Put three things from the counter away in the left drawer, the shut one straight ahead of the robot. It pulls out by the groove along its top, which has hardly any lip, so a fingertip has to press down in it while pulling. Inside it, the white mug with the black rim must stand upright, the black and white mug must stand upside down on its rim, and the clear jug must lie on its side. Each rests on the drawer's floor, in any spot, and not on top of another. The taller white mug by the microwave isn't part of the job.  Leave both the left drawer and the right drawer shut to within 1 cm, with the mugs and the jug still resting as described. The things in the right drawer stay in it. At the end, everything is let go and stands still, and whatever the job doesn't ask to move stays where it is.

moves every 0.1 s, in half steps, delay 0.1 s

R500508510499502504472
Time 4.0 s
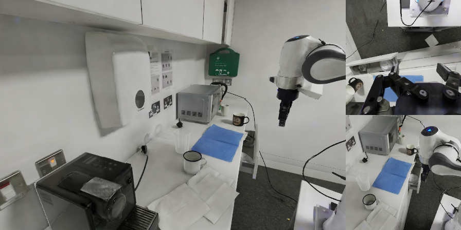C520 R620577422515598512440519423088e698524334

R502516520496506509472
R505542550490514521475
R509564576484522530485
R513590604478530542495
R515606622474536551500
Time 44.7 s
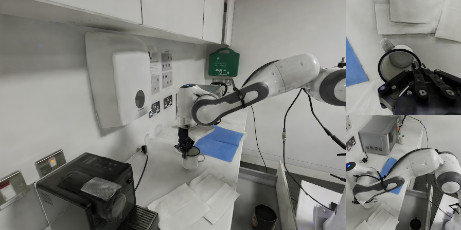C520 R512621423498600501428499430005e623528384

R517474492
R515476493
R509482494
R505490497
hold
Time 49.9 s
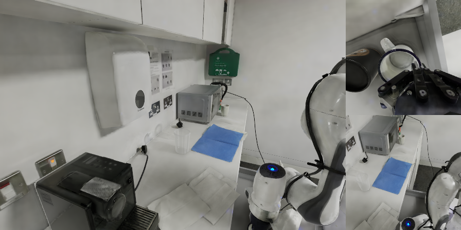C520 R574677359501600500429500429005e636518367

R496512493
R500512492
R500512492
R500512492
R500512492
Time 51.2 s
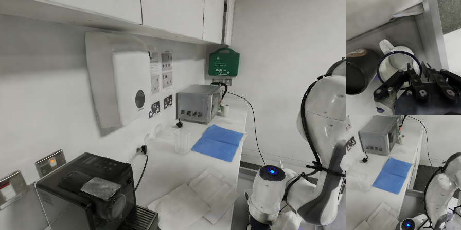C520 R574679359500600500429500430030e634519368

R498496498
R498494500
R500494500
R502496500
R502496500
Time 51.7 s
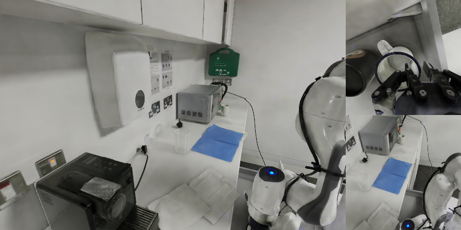C520 R573679358500600500428500430034e634519367

R502496500
R502496502
R502484502
R502472502
R502438502
R508410507
R511368512
R514338515504494499500
R513320524506496501500
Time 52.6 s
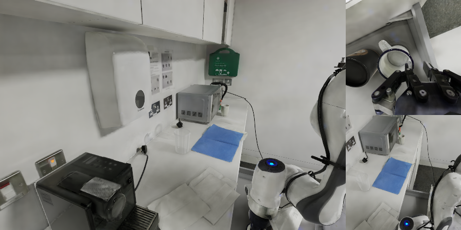C520 R572668356501600498426499432034e645516362

R510310526506498501500
R498326548511506502506
R488344566513514501506
R470376605518526498500
R456400635523536495500
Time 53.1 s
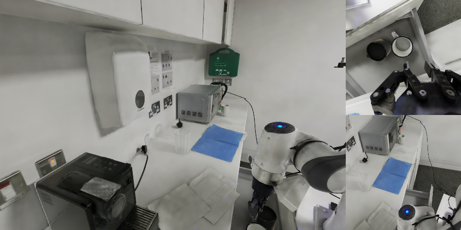C520 R570636363499600506423503436040e672514349

R442420656527546494500
R433432660529550492500
R427440660529550492500
R420444657527550492500
R414450656526548496500
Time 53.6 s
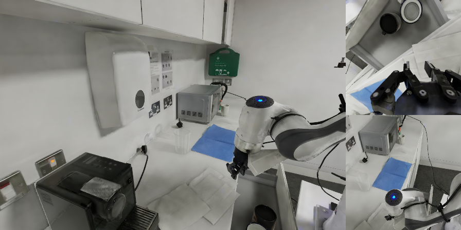C520 R561619392504596527408514462040e667514348

R410454657526546498500
R408462660525544501500
R406468660525542503500
R405476664526538505500
R403480665524536507500
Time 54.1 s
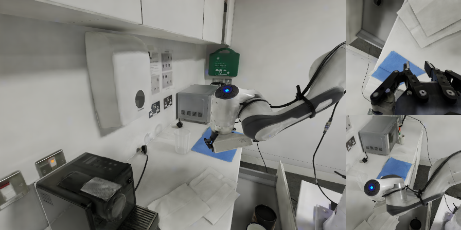C520 R548607422512588546402517493040e651514363

R402488667525534511500
R401492671525532513500
R406498666525530511500
R410504657525528509500
R421510632520524508500
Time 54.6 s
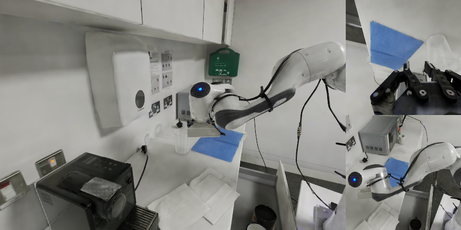C520 R533600453514577562401506515040e636521382

R430512610516520507500
R448516579509516502500
R462516558506512501500
R475518536502508498500
R486520521
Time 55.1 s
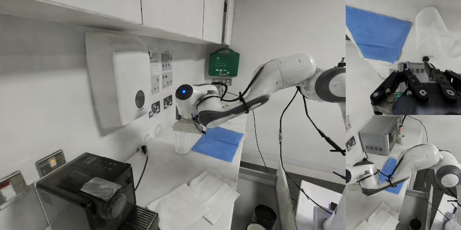C520 R523599470517570569403498526040e625529391

R493520514497502495500
R496522511497500495500
R498522511497500495500
R500524510497500495500
R500522508497500495500
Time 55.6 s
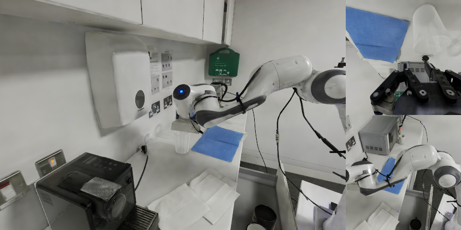C520 R522599471518570569404498528040e623531392

R499516506
R498506502
hold
R500494500
R502494500
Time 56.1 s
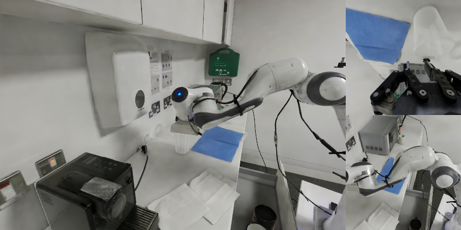C520 R521602472519571568404499528040e621533394

R502496500
hold
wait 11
R505520505
R507538513
R507562515
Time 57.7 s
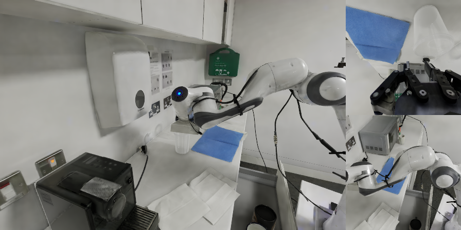C520 R522602472520571568404501528040e621533394

R501580514
R492582510
R487576507501500506500
R484558503504500507500
R482544502504500507500
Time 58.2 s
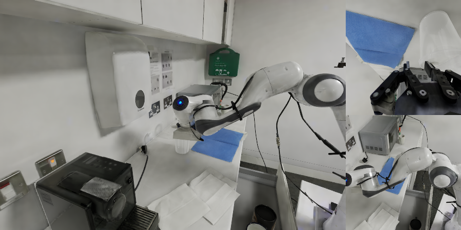C520 R525613474522571567404504528040e621534395

R482528502504500507460
R482518502504500507460
R482514504504500507463
R482512504504500507473
R482512504504500507483
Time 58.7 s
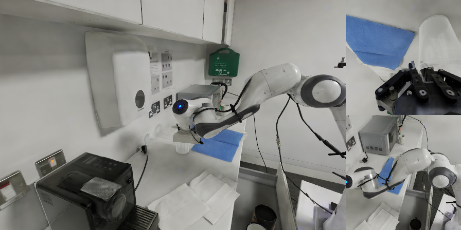C520 R524616474522571567404504528013e620535396

R486512503501500506491
R490512502501500504491
R494514501499500504491
R496514501
R498514498
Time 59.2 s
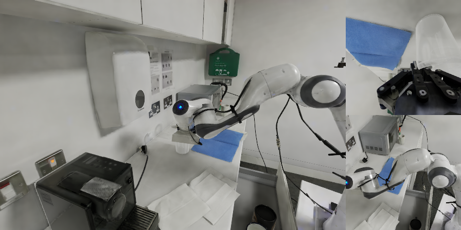C520 R522615475520570568404500528009e620536396

R500512498
R500512498
R500502498
R500492498
R502466498
R502440498
R502430498
R503426495
R508438492497498495492
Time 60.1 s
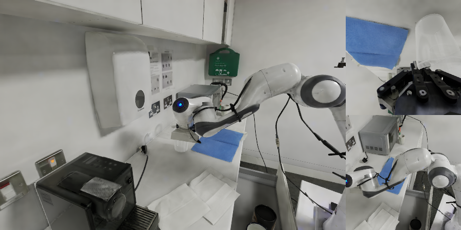C520 R521612476518570569404497528009e620535396

R514454491496498493492
R516466490496500491492
R518472490496500491492
R518472490496500491492
R516472490496500493492
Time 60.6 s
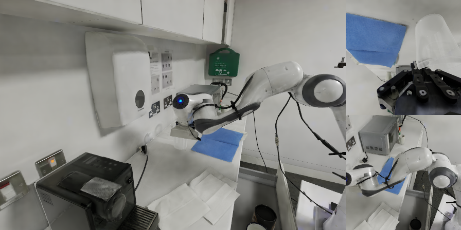C520 R520609475517570569404497527009e620534395

R515472493497500495492
R511478495
R507488496
hold
R500506500
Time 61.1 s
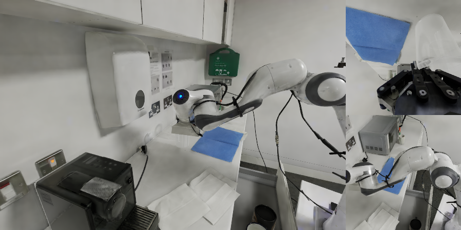C520 R522605474519571568404500527009e621533394

R500508500
R500508500
R500506500
R498506500
R498504500
R496502501
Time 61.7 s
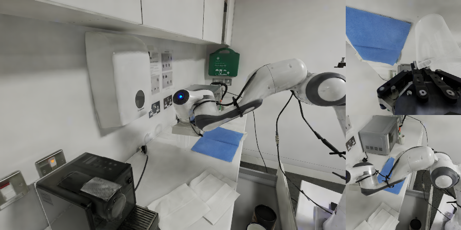C520 R523605474520571568404500527008e622533394

R496502501
R497502503
R497502503
R497502503
hold
R496500501
R496500501
R496500501
R510500500496502501492
R522502497490504502492
R561506491476508503492
R597506485464510504492
R642504477450512505492
R674500470442514505492
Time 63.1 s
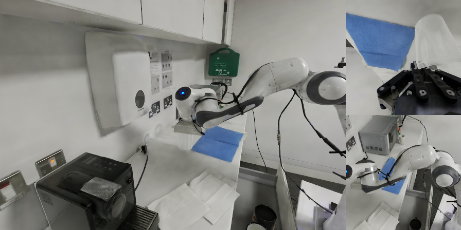C520 R529609473522579557406502533008e625531394

R692500460438514506492
R698504452436514508492
R694512441437512512492
R691518435438510516492
R687526428439508522492
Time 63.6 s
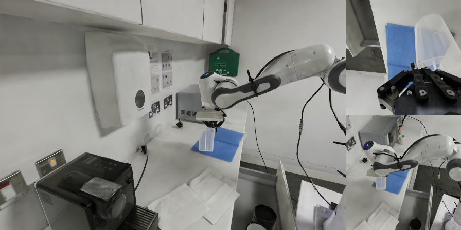C520 R560610469521596516410513542008e641521389

R682530423440508526492
R677536412439506532492
R673538404441504538492
R665544396442504542492
R656546392444504545492
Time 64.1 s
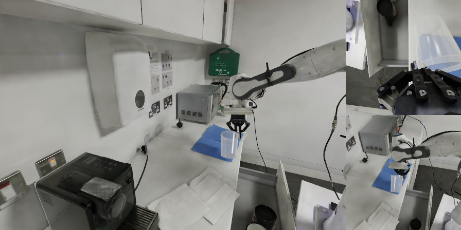C520 R591617459502597475410512543008e654515381

R637558396450504542492
R618566402453502539492
R590582417462500533492
R568594428467500528492
R543612445476500520492
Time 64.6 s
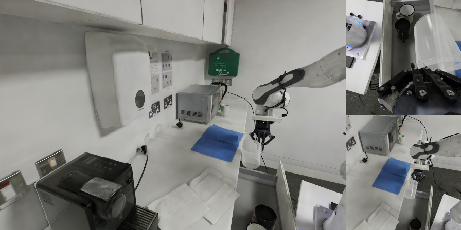C520 R616630445478583449410503544008e660514381

R525628464483498514492
R509644477490498510492
R501650485493498506492
R499646488497498505492
R496640491
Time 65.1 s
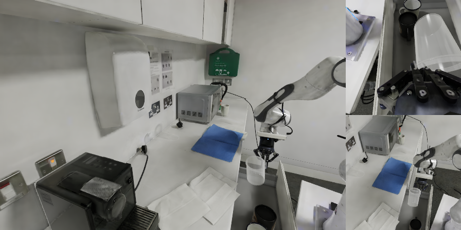C520 R621655440472577443410501544008e658519395

R494622491
R492604492
R490584494
R489570498
R488554501
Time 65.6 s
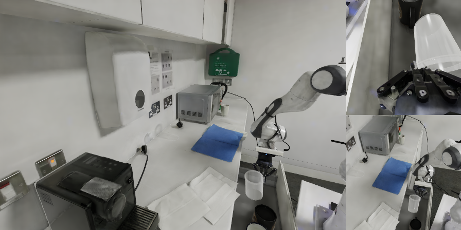C520 R622676439473577442410501544008e655527410

R490542500
R489528498
R489520498
R491514496
R493512495
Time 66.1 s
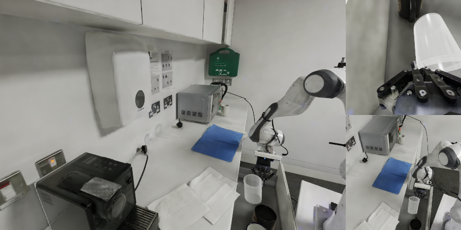C520 R621683440472577442410500544008e654531415

R493512495
R493512495
R493512495
R493512495
R493512495
R493512495
R493512495498500500522
R493512495498500500522
R493512495498500500521
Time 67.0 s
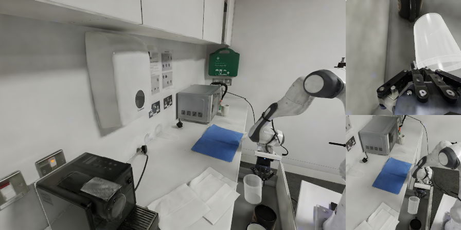C520 R621683440472577442410500544013e654532415

R493506495498500502512
R495500497
R496496499
R498494498
R498494498
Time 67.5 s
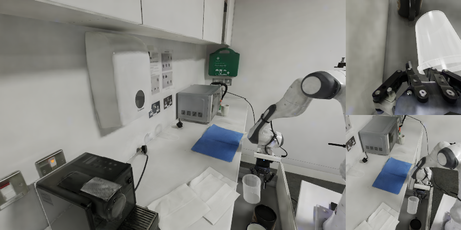C520 R621685439472576442410500544030e653533417

R500494498
R500494498
R500494498
R500494498
R506488507
R510484516
R519468533
R528452545
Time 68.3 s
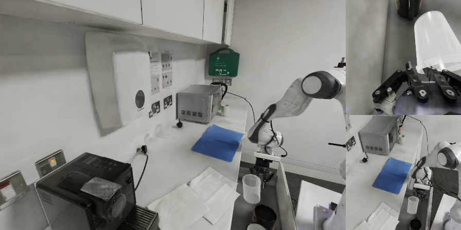C520 R620684441471577442410499544030e653532416

R534406544
R537368539497496497500
R553338527503484495500
R567324518510474492500
R593334504519466492500
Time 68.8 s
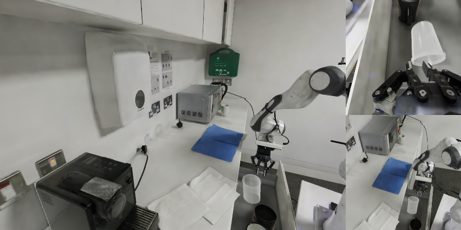C520 R624667449472577443408496540030e657527408

R612348496526464496500
R630396484530480516500
R643438472532496534500
R651486462530514553500
R648520463531530567500
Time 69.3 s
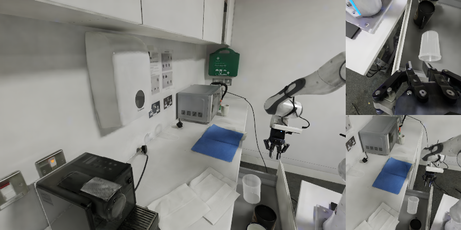C520 R643644451472584453405482526030e664516388

R623548471528532563500
R598562478524530554500
R557580489518520535500
R529594500511510520500
R507598505504502507500
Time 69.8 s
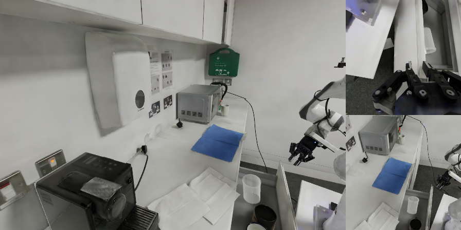C520 R664651447435572476425444536030e673516387

R499596506
R500576508
R500558510
R503536512
R505522511
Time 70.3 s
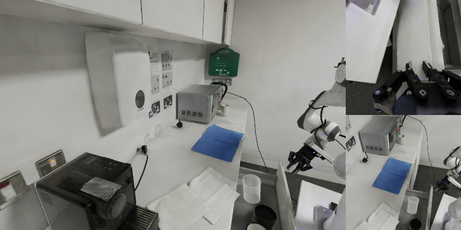C520 R663664446433570477427442536030e674520398

R506514511
R506512509
R506512507
R505512505
R502510502
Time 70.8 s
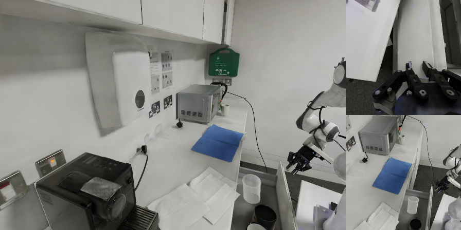C520 R664665447433571477427442535030e674521400

R502506502
hold
hold
hold
hold
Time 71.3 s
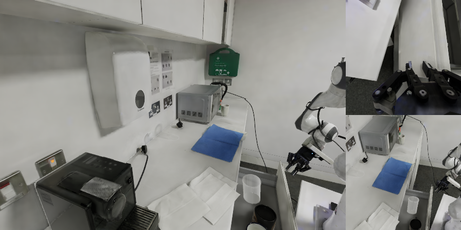C520 R664666448434571476426443535030e674522402

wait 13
R494498499
R488498503
R483498506
R477498507
R475500510
R474500512
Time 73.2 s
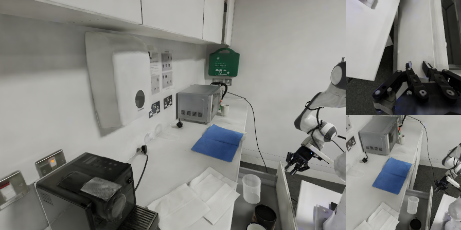C520 R662666448434571476426442534030e673522402

R463500518500504502500
R452502525501504506500
R428502536506506511500
R406504547509504514500
R389506553512504518500
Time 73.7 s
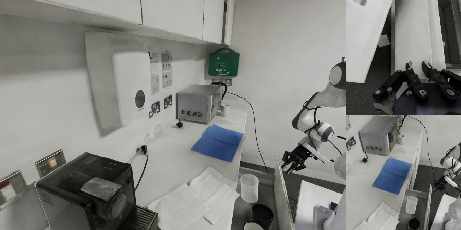C520 R657665451431570479428440536030e672522402

R383508556515502519500
R384510558515500521500
R388512558515500521500
R392514557515500521500
R394516556517500521500
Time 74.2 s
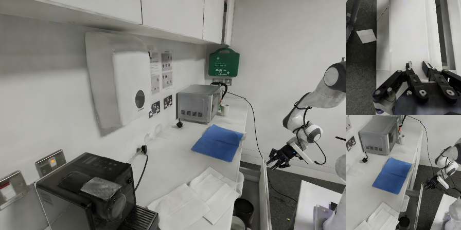C520 R638665459423563487437430533030e668524405

R394516558517500521500
R394516558517500521500
R398516555514500517500
R403516552512500516500
R418514547508498510500
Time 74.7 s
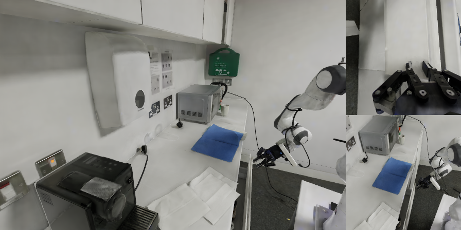C520 R621665467417555493446421528030e665527410

R429514540506498507500
R444514533
R455516528
R464516524
R468518521
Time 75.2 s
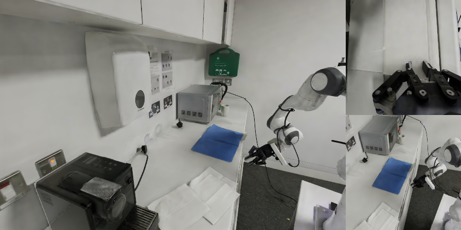C520 R611665472415552494448418525030e662529413

R472518521
R472518521
R472518521
R472518521
R474518520
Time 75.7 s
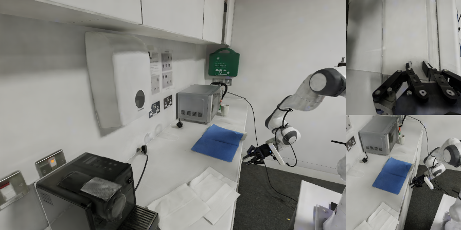C520 R609665473415552494448418524030e661530414

R477518517
R481518516
R483518514
R483518514
R485518514
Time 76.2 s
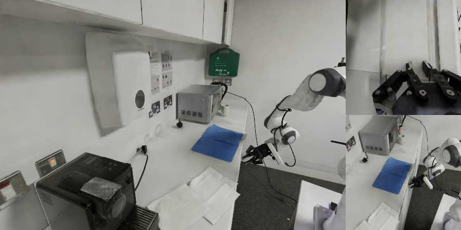C520 R608665474415552494448418524030e661530414

R485516514
R488512509
R493510506
R495506505
R495502503
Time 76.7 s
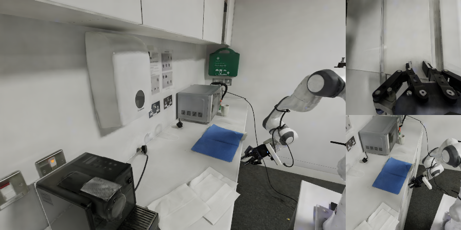C520 R607667475415552494448418525030e660531416

R495502503
R495502503
R508498498
R523496491
R550490477
R578484462
R601476449498500500540
R609462437498498502540
R591456439501496504540
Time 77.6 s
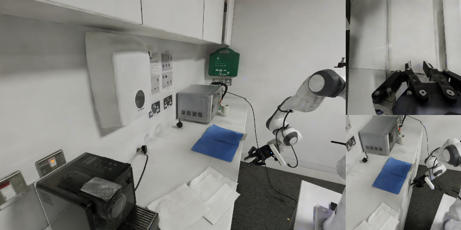C520 R615668474415553495448419527038e662531415

R569456442503496503540
R542464450505494503536
R523472456503494503527
R514476460503492503518
R513480464503494503508
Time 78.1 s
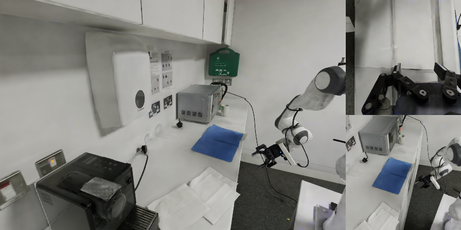C520 R623664471415553496448419528084e666528412

R515480466503494503500
R515480466503494503500
R514482472503496503500
R510486481
R506490490
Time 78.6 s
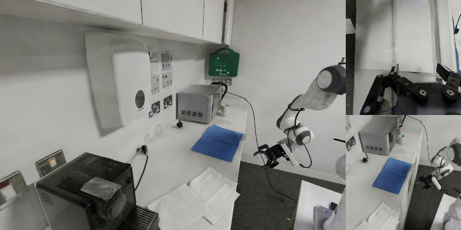C520 R625663467415552494448418526088e666527410

R503496497
hold
R498504502
R498504502
R498504502
R498504502
R498504502
R498504502
R498504502
R498504502
R498504502
R498504502
R498504502
R499504504
R499504504
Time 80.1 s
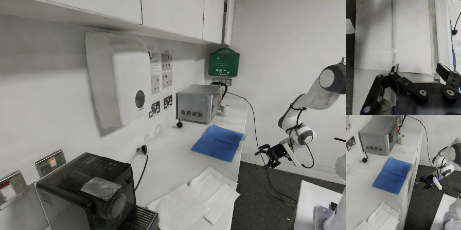C520 R625661466415552494449418525088e667525408

R499502504
R499502504
hold
hold
hold
